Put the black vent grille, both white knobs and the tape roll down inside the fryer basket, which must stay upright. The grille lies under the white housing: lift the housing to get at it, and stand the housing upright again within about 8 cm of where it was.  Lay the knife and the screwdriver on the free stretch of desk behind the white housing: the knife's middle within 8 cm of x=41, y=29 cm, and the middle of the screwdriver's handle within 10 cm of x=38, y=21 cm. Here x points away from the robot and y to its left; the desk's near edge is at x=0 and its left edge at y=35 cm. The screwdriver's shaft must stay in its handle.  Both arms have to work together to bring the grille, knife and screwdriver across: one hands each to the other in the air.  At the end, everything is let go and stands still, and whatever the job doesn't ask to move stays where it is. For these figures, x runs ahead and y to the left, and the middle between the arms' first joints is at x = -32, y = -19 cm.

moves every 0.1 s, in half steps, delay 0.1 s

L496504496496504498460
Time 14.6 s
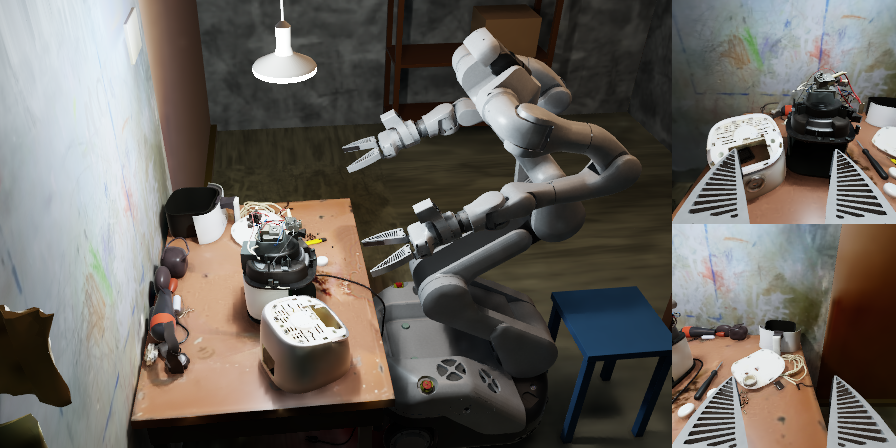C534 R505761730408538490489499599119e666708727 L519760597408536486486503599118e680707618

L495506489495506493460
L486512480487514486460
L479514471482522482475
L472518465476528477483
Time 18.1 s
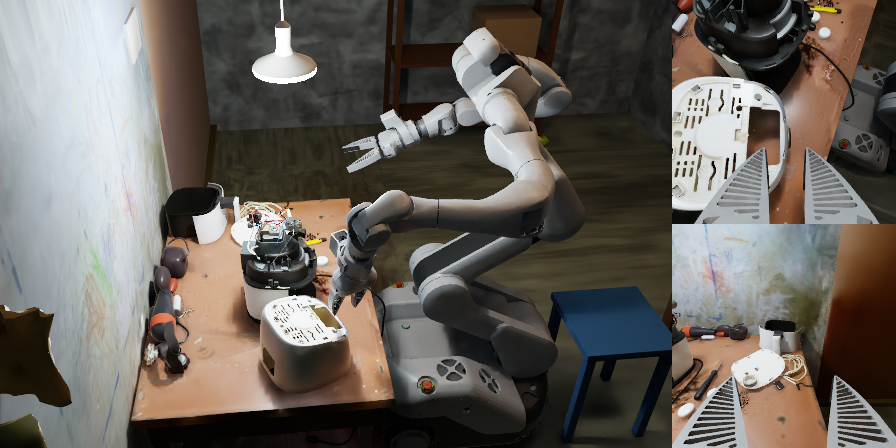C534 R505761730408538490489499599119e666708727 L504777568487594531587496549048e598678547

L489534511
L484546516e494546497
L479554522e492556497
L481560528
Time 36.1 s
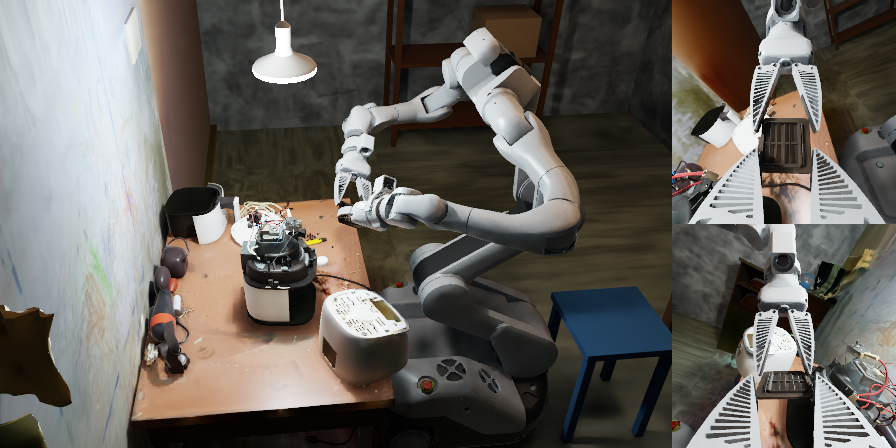C534 R509756650494533406409459491076e587743775 L509759642464559573590542510068e617692548

L500498500500500500515
hold
hold
hold
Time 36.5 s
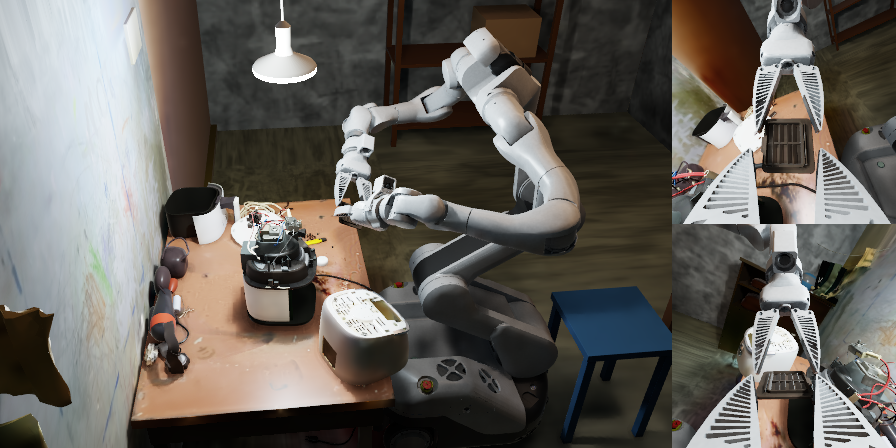C534 R510756650495533406409459490076e587743775 L509759642464558573590542510083e617692548

hold
L505492491
L510484483
R497500510 L518472466
R494500519 L527464455e553524512
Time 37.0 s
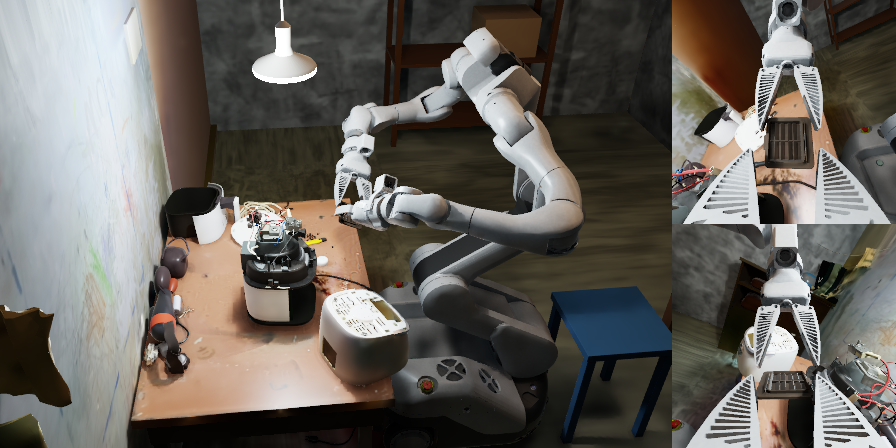C534 R510756651495534406409459490076e587743775 L510756639464559572590543510083e620693548

R474500537498510496490 L524472463e543518511
R458504550499518492490 L517480474
R431510558500532486490 L511490489
R408514562498542482490 L504496498
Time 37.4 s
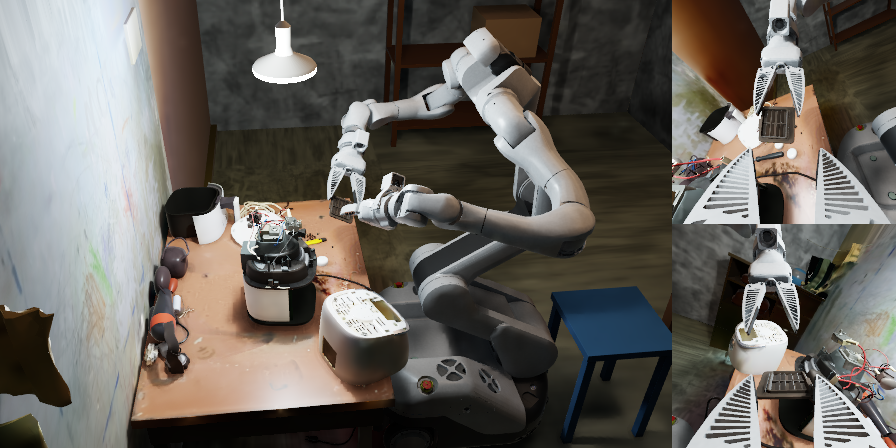C534 R502756658486534407408461499076e589742776 L513751632464559572590543510083e627695550

R399514559498548480490
R393512556498548480490 Le498482498
R391510556496550479490 Le498480496
R387506557496550481490 L504502502
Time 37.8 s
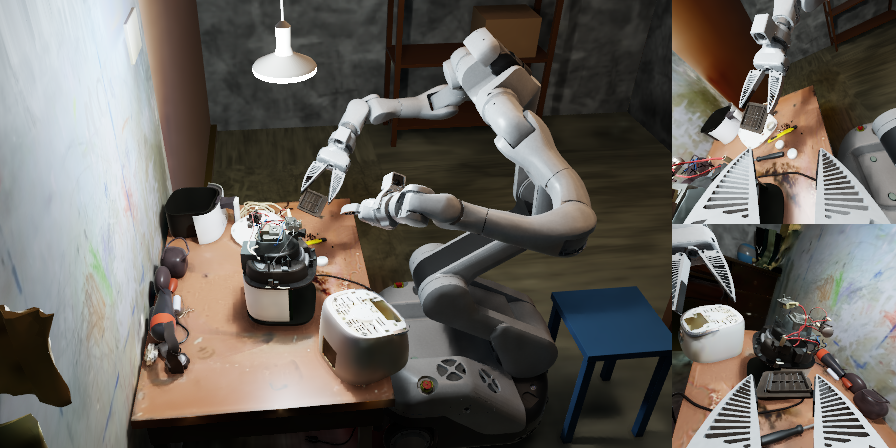C534 R480759671461537416409473530076e591743775 L513751631464559573590542510083e627695549

R385504557498550482490
R383502557498550482490
R385502553496550481490
R385500553496550481490
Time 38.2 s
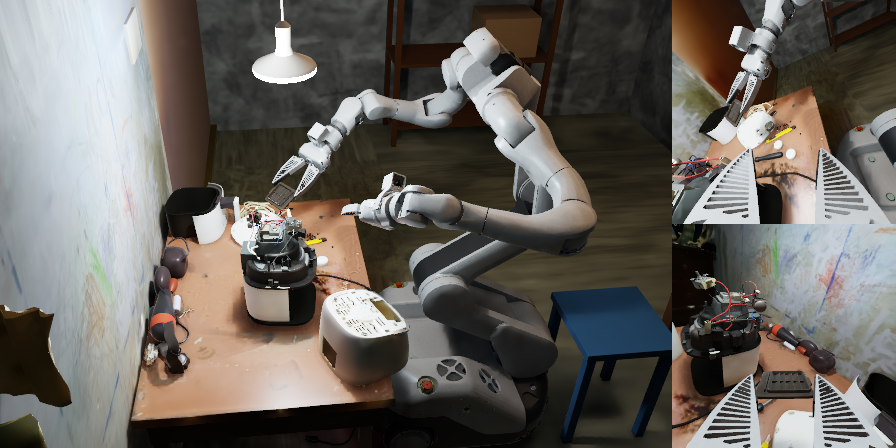C534 R456761684438543434423484562075e583747767 L514751632464559573590542510083e627694549

R385502551496550481490
R386502549496548481490
R386508547496548481490 Le498486498
R384514547496550483490 Le498486498
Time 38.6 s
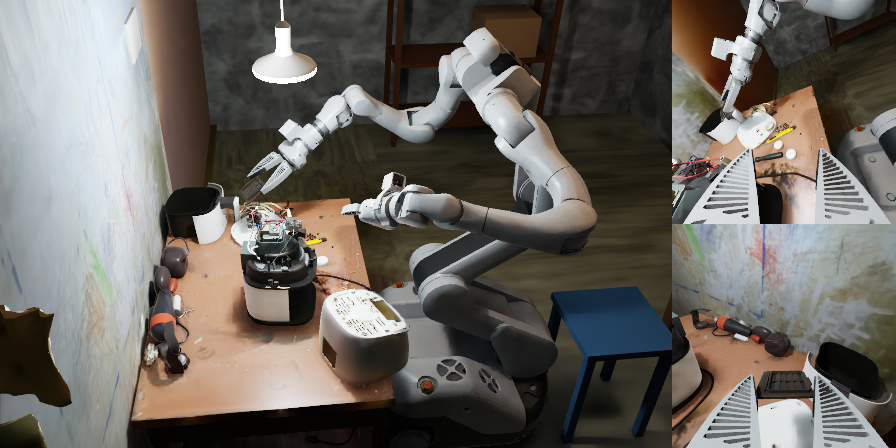C534 R433764697425552459448493585075e567750749 L514751632464558573590542510083e627693549

R389524541496550483490 L504504500
R391532536496548481490
R396536530496544481490
R396536528494542483490
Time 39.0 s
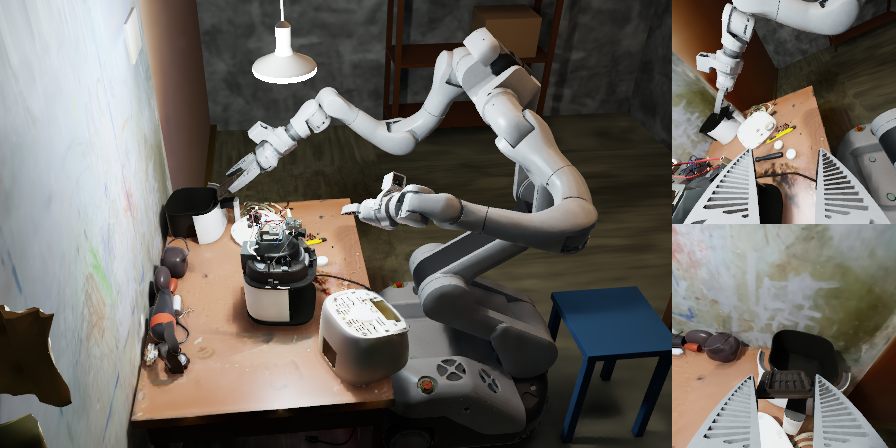C534 R411772709423562488482497598075e549745726 L514751632464559573590542510083e627692549

R407542517495532489490
R417550505497522494490
R431562502496512496490
R440566497498506500490
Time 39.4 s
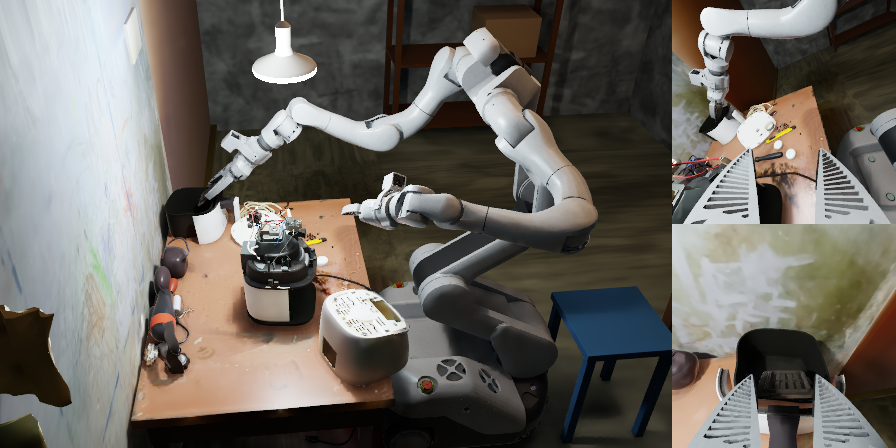C534 R394783715427568503503499600075e536732713 L514751632464559573590542510083e627692549

R448564500
R454560499
R462542500
R468530498
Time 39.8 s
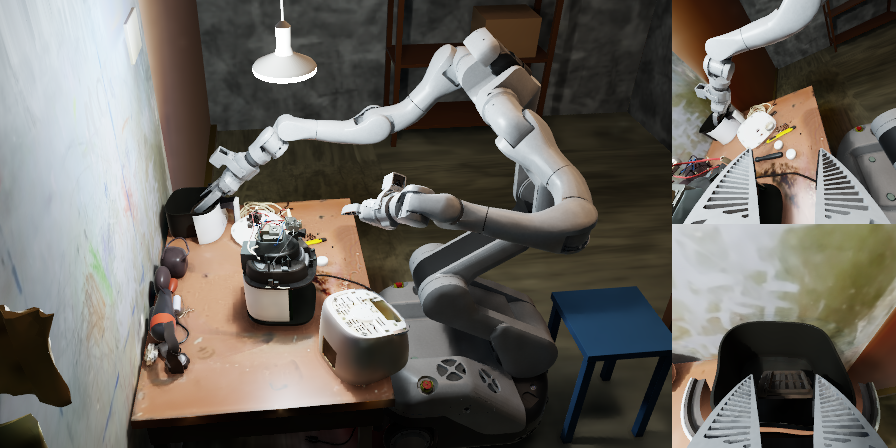C534 R385796715427568504505500600075e529723712 L514751632464559573590542510083e627692549

R476516499
R484506498
R492500497500500500514
R494498497500498500511
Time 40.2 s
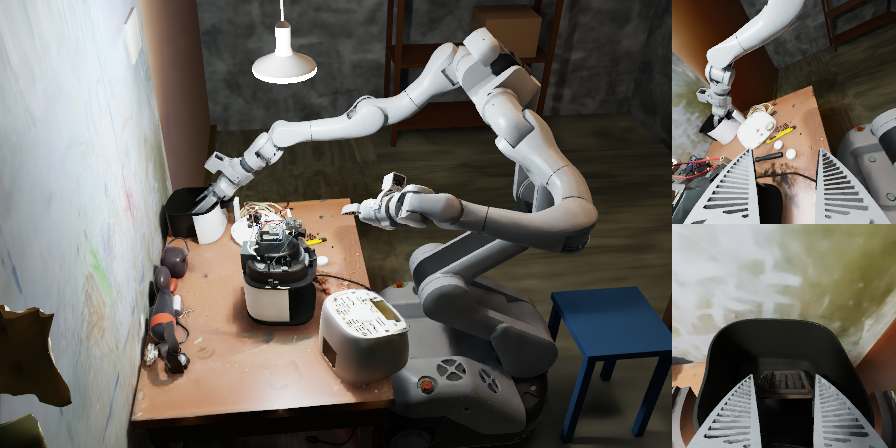C534 R381800715427568504505500600075e524717712 L514751632464559573590542510083e627692549

R496498498500498502509
hold
hold
R502506498
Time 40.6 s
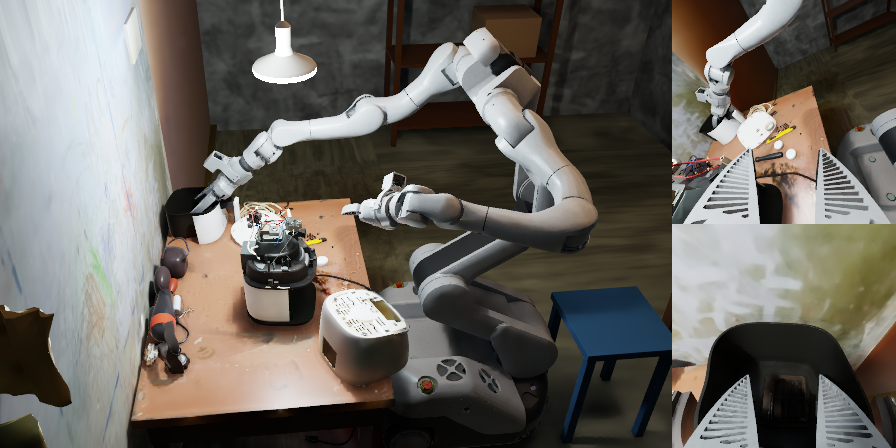C534 R380799715427568503504500600084e524716712 L514751632464559573590542510083e627692549

R502504498
hold
hold
hold
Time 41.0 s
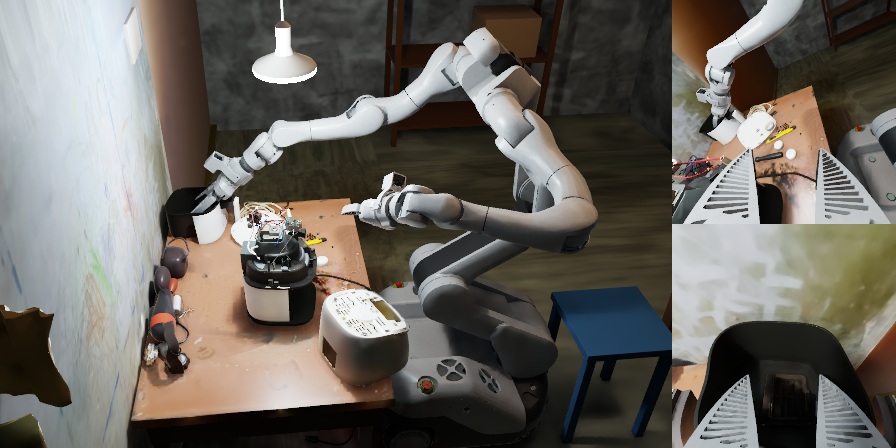C534 R381799715427568503504500600084e524717712 L514751632464559573590542510083e627692549

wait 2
R504494498
R510488499
R524472501
R536460498
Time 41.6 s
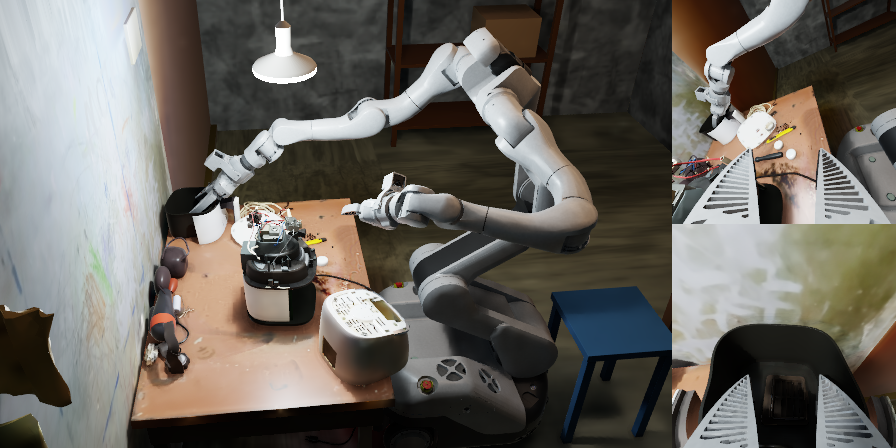C534 R381796715426567503504499600084e526720712 L514751632464559573590542510083e627692549

R551442496
R561428495
R574432486
R583442477496498500500
